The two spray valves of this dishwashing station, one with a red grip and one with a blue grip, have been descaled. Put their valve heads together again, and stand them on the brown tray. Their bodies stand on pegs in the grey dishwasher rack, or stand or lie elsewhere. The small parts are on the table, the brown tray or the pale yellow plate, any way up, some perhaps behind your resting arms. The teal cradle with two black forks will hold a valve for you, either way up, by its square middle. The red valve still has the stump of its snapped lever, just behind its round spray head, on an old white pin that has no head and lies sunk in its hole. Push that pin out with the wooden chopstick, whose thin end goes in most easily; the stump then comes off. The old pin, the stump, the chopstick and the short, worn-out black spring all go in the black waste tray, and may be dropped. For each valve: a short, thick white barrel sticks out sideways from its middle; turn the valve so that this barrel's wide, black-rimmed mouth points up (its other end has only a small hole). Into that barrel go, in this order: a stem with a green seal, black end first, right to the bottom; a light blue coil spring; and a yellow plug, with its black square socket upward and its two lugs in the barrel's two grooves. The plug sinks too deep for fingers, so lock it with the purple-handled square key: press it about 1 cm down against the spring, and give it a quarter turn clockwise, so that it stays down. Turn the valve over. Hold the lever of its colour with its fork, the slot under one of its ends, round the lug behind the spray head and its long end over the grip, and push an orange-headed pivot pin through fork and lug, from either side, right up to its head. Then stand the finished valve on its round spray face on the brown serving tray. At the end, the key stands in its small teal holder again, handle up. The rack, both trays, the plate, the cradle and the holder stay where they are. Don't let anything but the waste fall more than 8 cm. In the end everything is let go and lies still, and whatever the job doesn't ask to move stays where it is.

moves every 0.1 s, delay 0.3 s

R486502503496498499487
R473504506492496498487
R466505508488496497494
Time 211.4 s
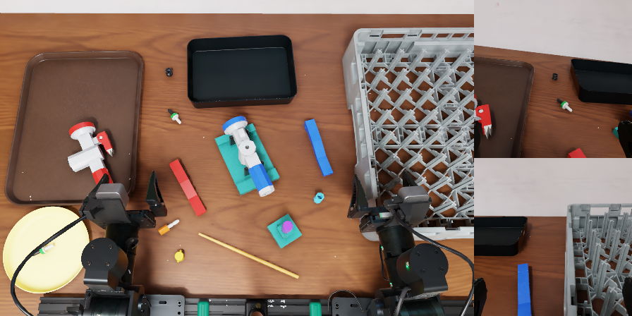C570 R566680310490510599599503510091 L448682310500512599599487501091

R470498510490500497500
R471493512492501498500
R484490510495504500500
R482491510495503500500
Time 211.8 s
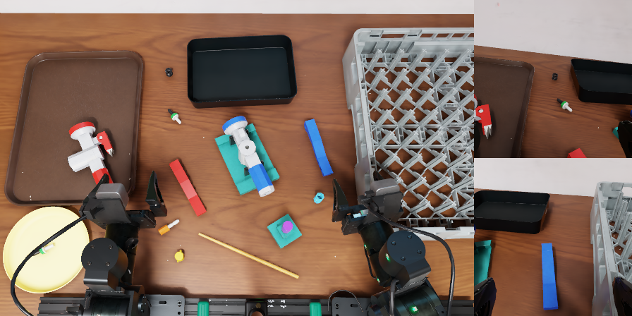C570 R552687311478526594597500522078 L448682310500512599599487501091

R474491511494501500500
R465495512491498499500
R462496512490498500500
R461495512490498501500
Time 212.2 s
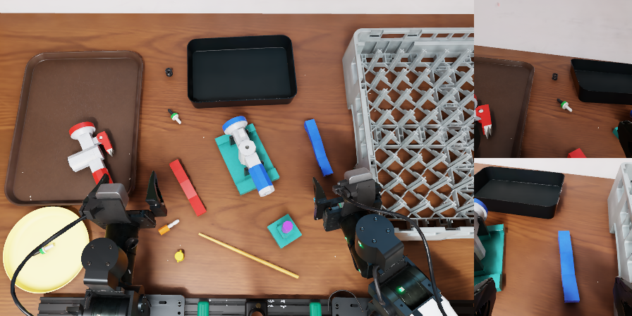C570 R544690313478540589597498525078 L448682310500512599599487501091

R459497511489497501500
R471492510494499503500
R469493510494498503500
R464496509492496501500
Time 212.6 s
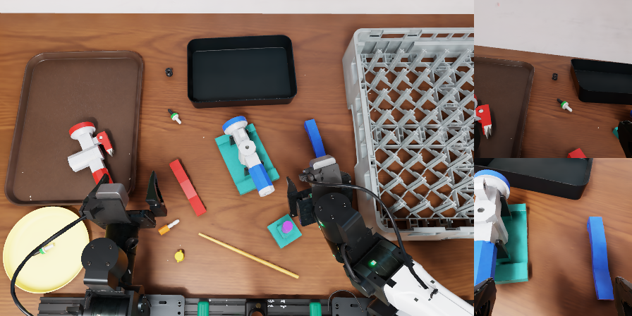C570 R533694315476554581595497531078 L448682310500512599599487501091

R456499510490494500500
R465496508493496502500
R469496509494496503500
R473497510495497502500
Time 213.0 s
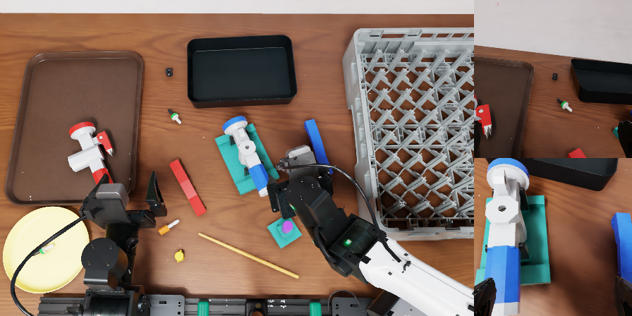C570 R522697317475565572594497535078 L448682310500512599599487501091

R472497510496496502500
R475497508497496502500
R479496507497497502500
R484496508499498502500
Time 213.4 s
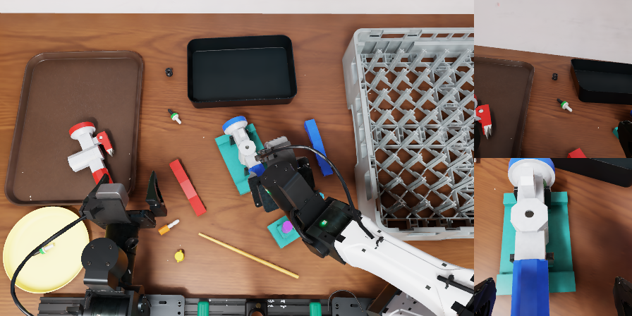C570 R514699320474571566592499538078 L448682310500512599599487501091

R487496509
R490496509
R490495511502499503500
R489494512503499503500
